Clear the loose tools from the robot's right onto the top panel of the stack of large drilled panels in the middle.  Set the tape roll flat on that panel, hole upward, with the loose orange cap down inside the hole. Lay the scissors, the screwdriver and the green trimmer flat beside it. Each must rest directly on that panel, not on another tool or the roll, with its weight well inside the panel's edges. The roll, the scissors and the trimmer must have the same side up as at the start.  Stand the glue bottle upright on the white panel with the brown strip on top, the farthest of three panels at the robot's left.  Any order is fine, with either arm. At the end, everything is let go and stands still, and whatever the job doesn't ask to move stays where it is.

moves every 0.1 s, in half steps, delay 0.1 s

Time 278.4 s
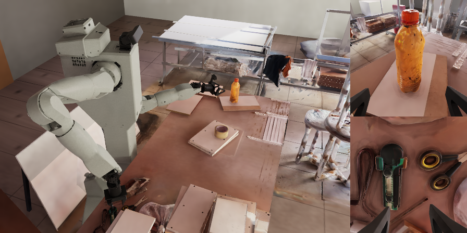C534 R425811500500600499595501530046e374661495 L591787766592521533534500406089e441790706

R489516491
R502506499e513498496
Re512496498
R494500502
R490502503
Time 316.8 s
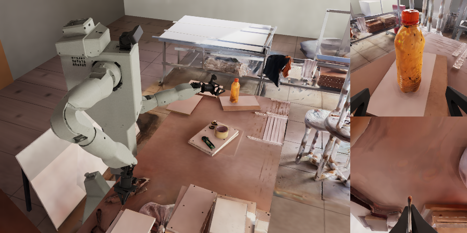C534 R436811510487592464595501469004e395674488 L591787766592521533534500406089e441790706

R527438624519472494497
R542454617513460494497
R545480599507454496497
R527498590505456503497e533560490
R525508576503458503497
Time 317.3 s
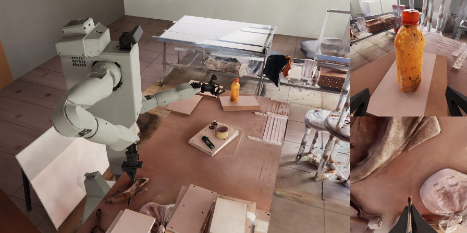C534 R447798535502596471600497497004e397673488 L591787766592521533534500406089e441790706

R532508572501456502497e515584493
R535510575501456502497
R525512576501458504497
R526512572503460503497
R531508568504462501497
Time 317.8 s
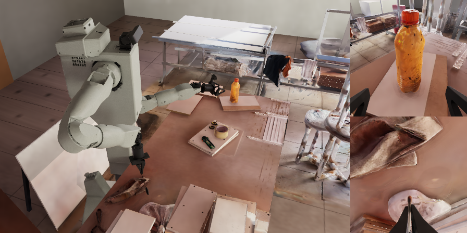C534 R457798550511595471594499535004e399693487 L591787766592521533534500406089e441790706

R538506564502462499497
R542502564501460498497
R546502570501460498497
R550500568501460498497
R549502573502458499497
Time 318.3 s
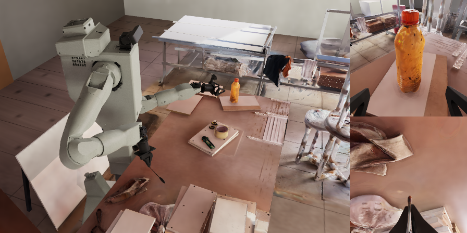C534 R466799564521595476576499565004e396717492 L591787766592521533534500406089e441790706

R556500575501456498497
R562500580501456496497
R565498583501454496497
R568498588501452496497
R571496591501452496497
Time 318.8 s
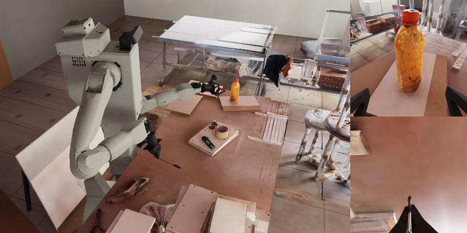C534 R479800583529595487543500590004e401741502 L591787766592521533534500406089e441790706

R575496596500454494497
R576494598500454494497
R577494604500454494497
R580494605500454494497
R581494609502456493497
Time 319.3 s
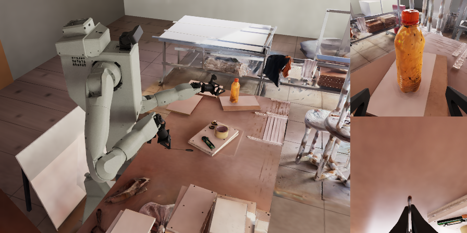C534 R495800605535594499502500600004e417758515 L591787766592521533534500406089e441790706

R580492612503460495497
R575492605503464495497
R571492602503468495497
R561494592503470495497e604490540
R558496587501472496497e607474530
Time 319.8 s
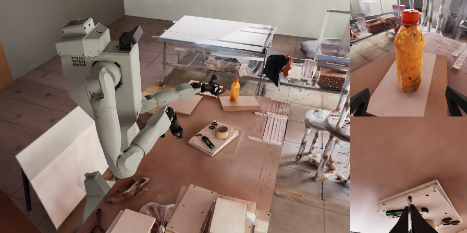C534 R511800630535593513470498595004e437767531 L591787766592521533534500406089e441790706

R562494581500470494497e609466530
R571490583500470492497e608468538
R574492586500470492497e604470546
R570500581500472494497e595468546
R561522557501482496497
